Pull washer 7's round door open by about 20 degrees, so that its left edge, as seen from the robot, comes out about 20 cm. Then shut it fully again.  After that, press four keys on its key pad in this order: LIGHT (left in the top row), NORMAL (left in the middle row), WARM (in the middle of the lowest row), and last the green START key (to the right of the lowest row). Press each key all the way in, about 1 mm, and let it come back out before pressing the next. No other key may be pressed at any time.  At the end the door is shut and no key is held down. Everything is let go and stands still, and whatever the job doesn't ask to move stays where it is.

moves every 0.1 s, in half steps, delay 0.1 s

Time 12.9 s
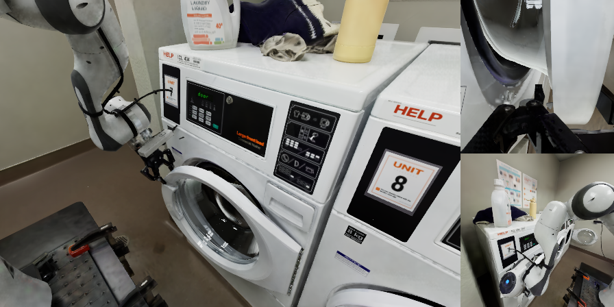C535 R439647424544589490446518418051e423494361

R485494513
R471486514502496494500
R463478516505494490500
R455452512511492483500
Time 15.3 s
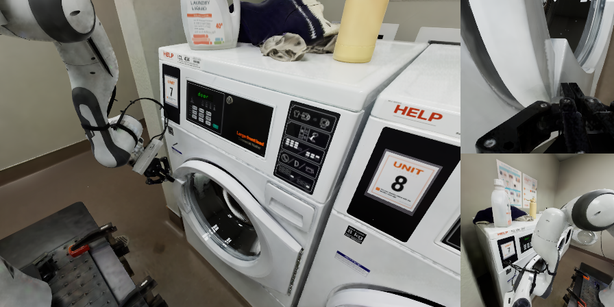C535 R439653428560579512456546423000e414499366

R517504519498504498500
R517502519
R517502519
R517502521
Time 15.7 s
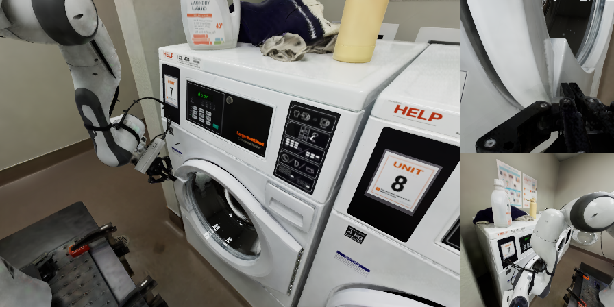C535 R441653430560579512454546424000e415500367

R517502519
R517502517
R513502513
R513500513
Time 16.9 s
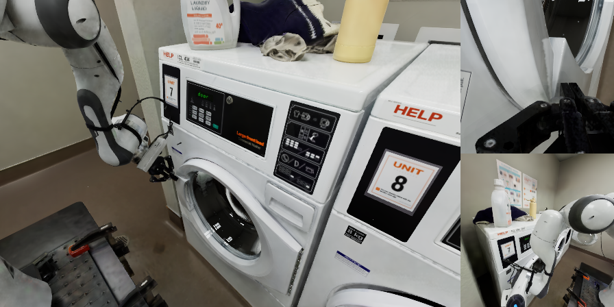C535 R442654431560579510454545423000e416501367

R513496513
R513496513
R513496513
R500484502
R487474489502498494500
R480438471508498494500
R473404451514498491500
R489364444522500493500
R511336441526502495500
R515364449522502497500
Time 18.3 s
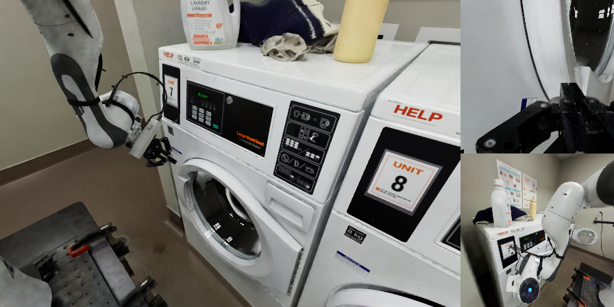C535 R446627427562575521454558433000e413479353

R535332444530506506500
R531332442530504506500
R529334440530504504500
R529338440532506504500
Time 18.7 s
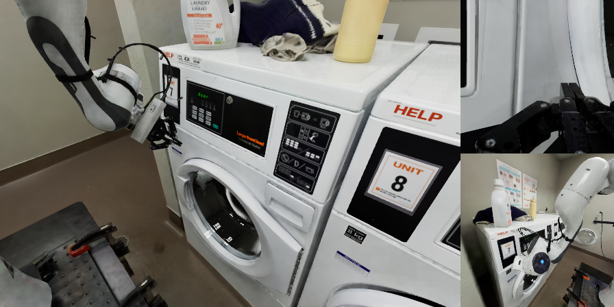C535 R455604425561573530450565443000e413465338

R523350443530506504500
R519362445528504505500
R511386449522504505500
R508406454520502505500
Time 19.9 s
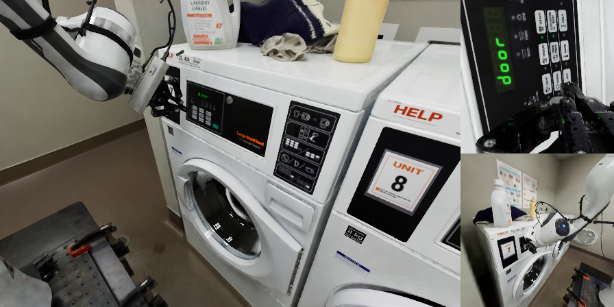C535 R465571419561567542446575461000e406452311

R485498479
R489496485
R494496492
hold
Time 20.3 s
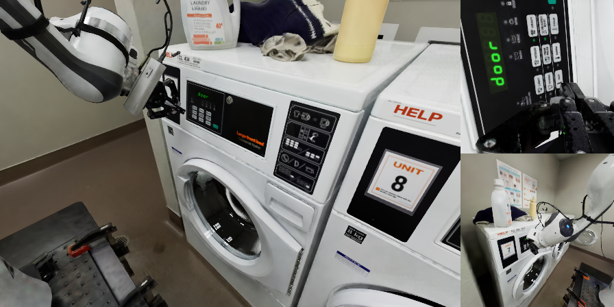C535 R463571416561567543446574461000e405452309

hold
R502502504
R502504504
R502504504
R502504504
R502504504
R502504504
R502504504
R502504504
R514502507
R525500513
R533502518
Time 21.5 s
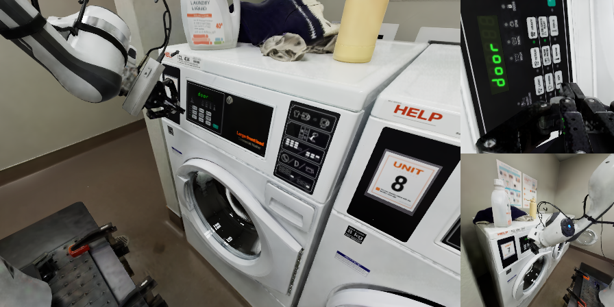C535 R463570416561567543446575461000e405452308

R535504524
R525506521
R519506523
R515506523
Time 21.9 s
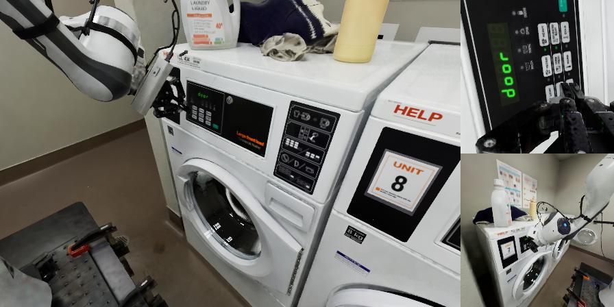C535 R468571417561566543446575462000e407452310

R511504521
R513504519
R513504519
R511504517
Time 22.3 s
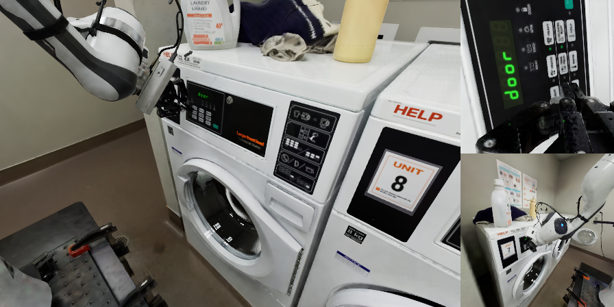C535 R469571419561567543446575462000e408453312

R511504517
R513504519
R511502517
R507502514
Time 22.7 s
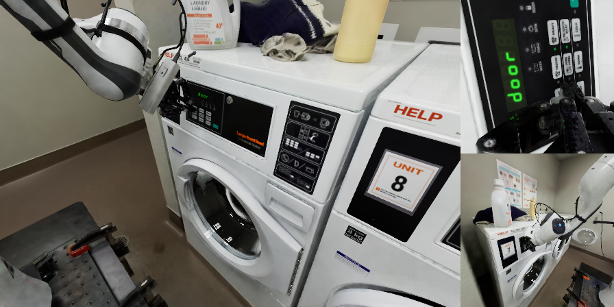C535 R471572421561567543446575462000e409453314

R505500510
R502500508
R502498508
R502498508
R502498508
R504498508
R504498508
R504498508
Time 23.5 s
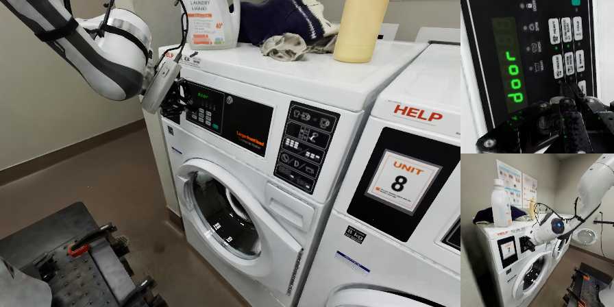C535 R471572421561567543445574461000e409454315

R504498508
R504498508
R504498508
R504498508
R498496500
R490496493
R483494485
R475492477
R473500473
R470510471
R475514473
R481518479
R487514487
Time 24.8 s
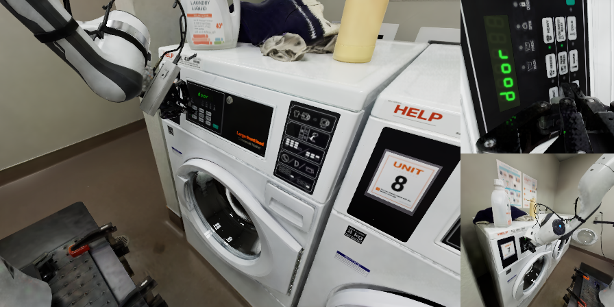C535 R470573420560567543446574460000e409454315

R494512492
R494508494
R498506500
R502504502
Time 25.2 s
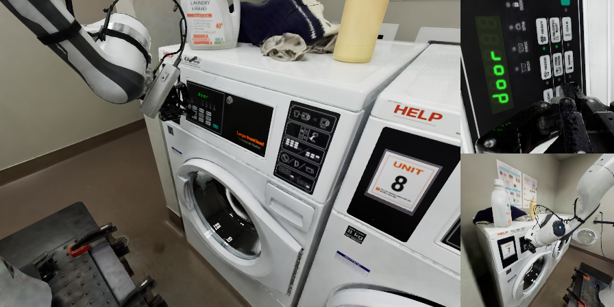C535 R470575420560567543446574459000e410454316

R502504502
R504504502
R506504504
R506504504
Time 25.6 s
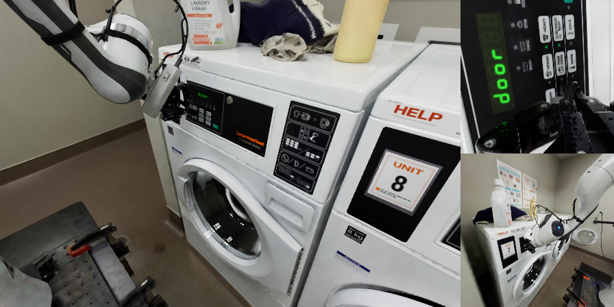C535 R470575421560567543446574459000e410454316

R506504504
R506504504
R506504504
R506504504
R506504504
R506504504
R506504504
R506504504
R506504504
R506504504
R506504504
R506504504
R506504504
R500502496
R493500488
R485498481
R479496473
R490506456
R499512442
R505510440
R513510443
R514508451
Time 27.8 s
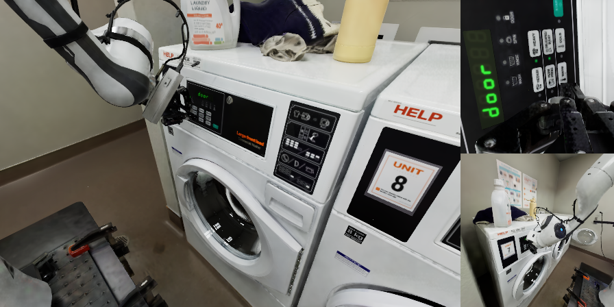C535 R472578417560567543447574459000e411454316

R508504460
R505504474
R501504484
R495504488
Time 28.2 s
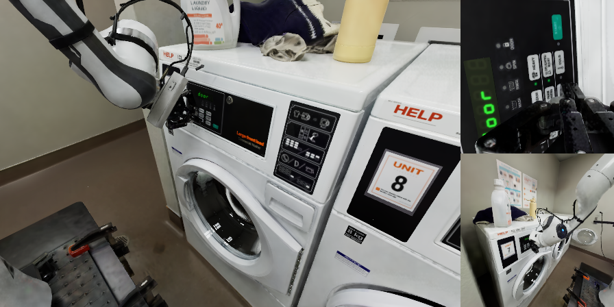C535 R475578414561566543447575460000e411454316

R496504494
R500504500
R500504500
R502506502
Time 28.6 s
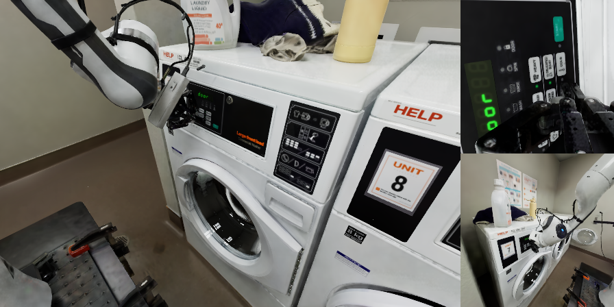C535 R476579415561566543447575460000e412454316

R506506504
R506504504
R506504504
R506502504
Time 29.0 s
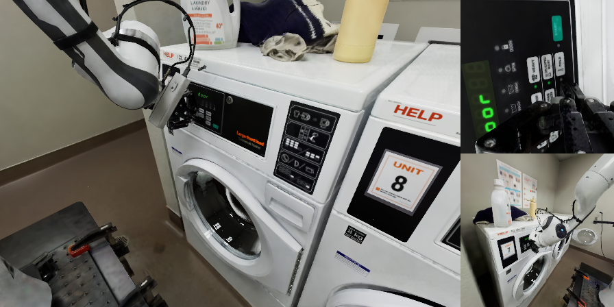C535 R476579415560567543447574459000e412455317

R508502504
R508502504
R508502504
R508502504
R508502504
R508502504
R508502504
R508502504
R508502504
R508502504
R508502504
R500500496
R493498490
R485496481
R479494473
R494492454
R509490437
R528488422
R534486418
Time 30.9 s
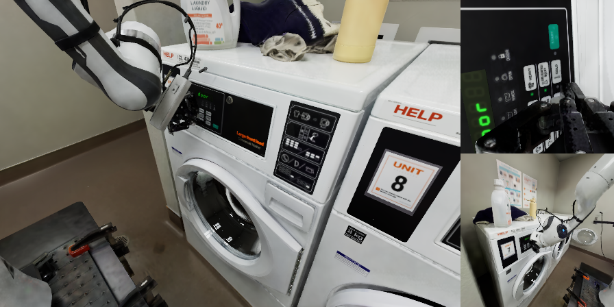C535 R478580412560567543447574459000e412454316

R530486424504504502500
R523486441504504502500
R516488455504504502500
R504488468504504502500
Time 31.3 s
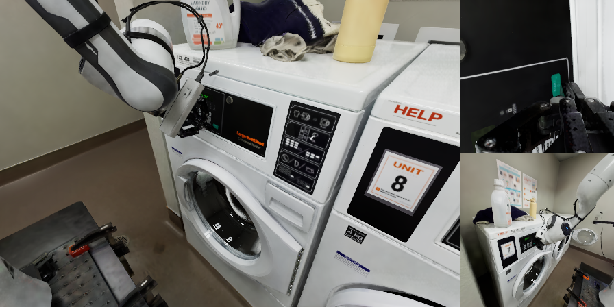C535 R486579403561567542447574459000e414454313

R499490482506502502500
R498490494506502502500
R494490498506502502500
R496492502
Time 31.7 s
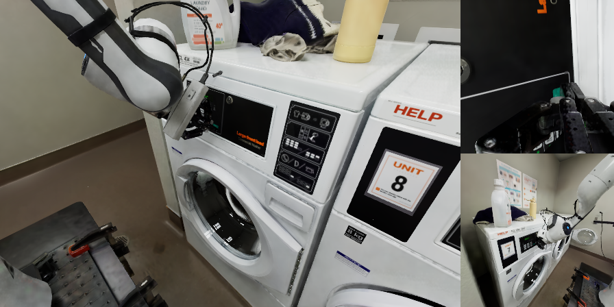C535 R488579402561567543447574459000e414454313

R498498504
hold
R500502504
R504502508
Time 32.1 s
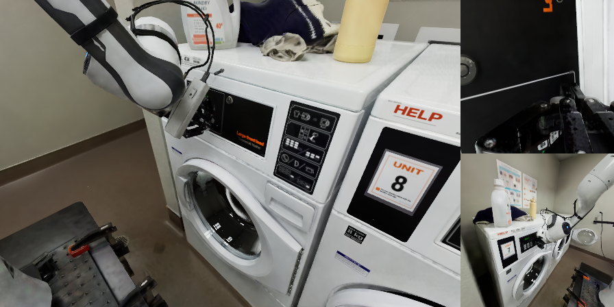C535 R489579402561567543447575459000e414454313

R504502508
R504502508
R504500508
R504500508
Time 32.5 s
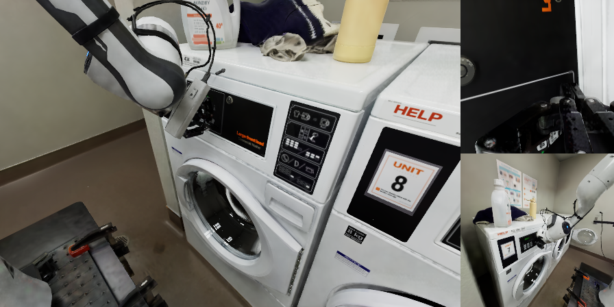C535 R489579402560567543447574459000e414454313

R504500508
R504500508
R504500508
R504500508
R504500508
R504500508
R504500508
R504500508
R504500508
R504500508
R496500498
R490500491
R475496477
R462492462
R441482443504504500537
R430470431504504500537
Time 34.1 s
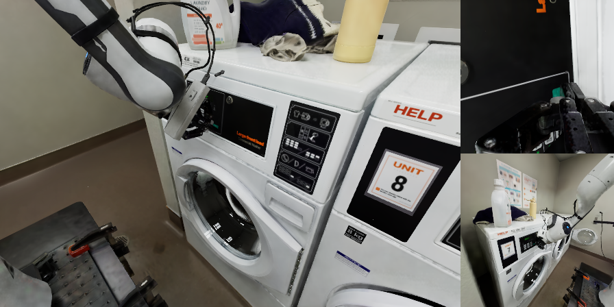C535 R487580401560568543446573459001e414454312

R433464435506504498534
R435458437506504498540
R441460443504504498540
R445464447504504496540
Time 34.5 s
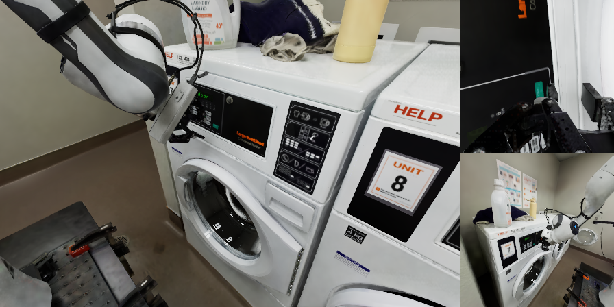C535 R481577395559568543445573459031e409452306

R451468450502504498539
R458474454502504498530
R458472454502504498531
R455470452502504498522
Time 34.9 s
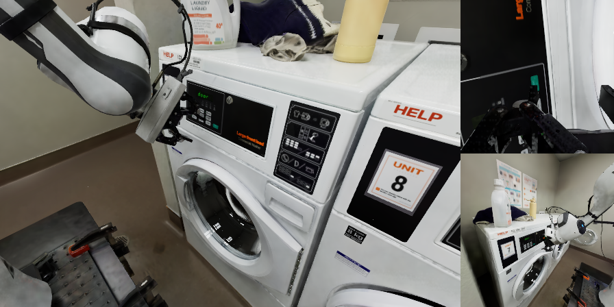C535 R477574391559568544446574460064e404450299

R460474458502504498514
R468480464502504498506
R474488471
R479494475
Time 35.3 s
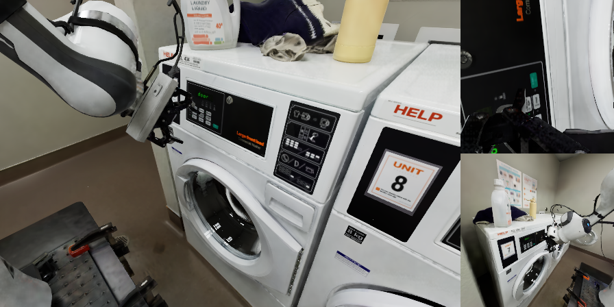C535 R474571388560567544446574460082e401450294

R479496477
R481496479
R483494481
R489494487
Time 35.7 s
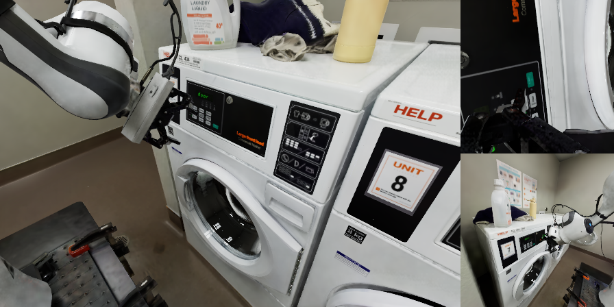C535 R472571387560567544446574460082e400450292

R498494492
R502496496
R504500500
R504502504
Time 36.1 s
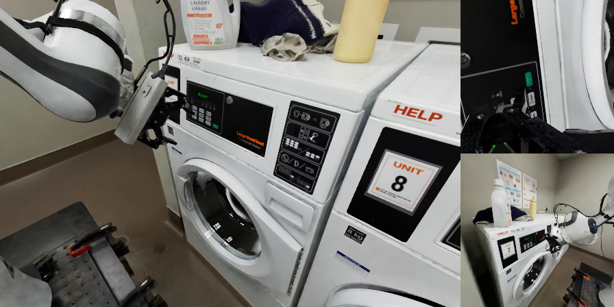C535 R471570385560567544446575461082e397450289

R502504504
R502504504
R502504504
R502504504
R500504504
R500504504
R500504504
R502504504
R502502504
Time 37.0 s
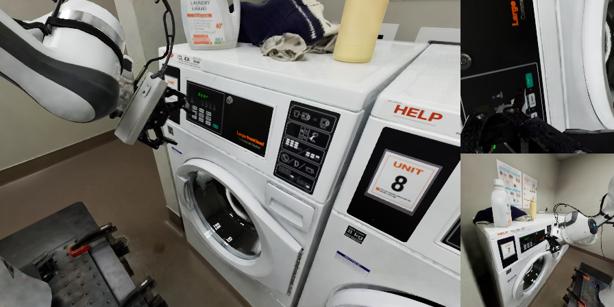C535 R471570385561566543446575461082e397450289

R502500506
R502500506
R500500504
hold
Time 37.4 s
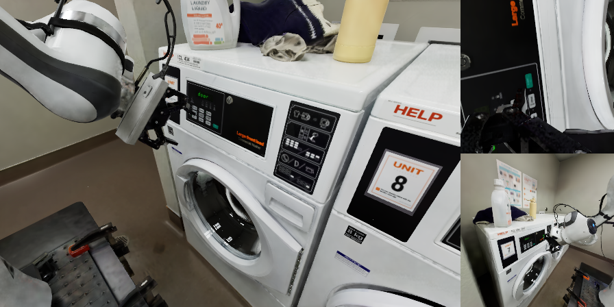C535 R472570385561567543446575461082e398450290

hold
hold
hold
hold
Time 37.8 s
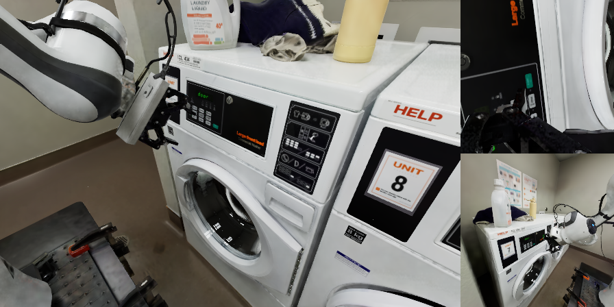C535 R472571385561567543446575461082e398450290

done
